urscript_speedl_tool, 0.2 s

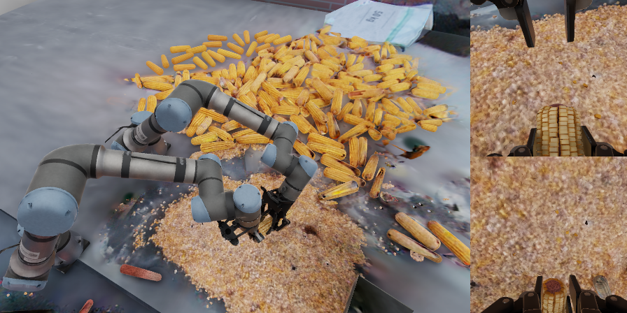R 46 954 509, 5 98 19, -61 -12 78, 33. L 111 1021 567, -46 82 -34, -60 0 80, 50. Camera 1114, 0 73 68, 100 0 0

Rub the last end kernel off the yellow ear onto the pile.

speedl(in_tool([-0.034, -0.024, 0.035, -0.40, 0.04, 0.00]), a=5) # right
rq_move(160) # right
speedl(in_tool([-0.002, 0.002, 0.007, -0.02, 0.02, -0.01]), a=5) # left
rq_move(227) # left
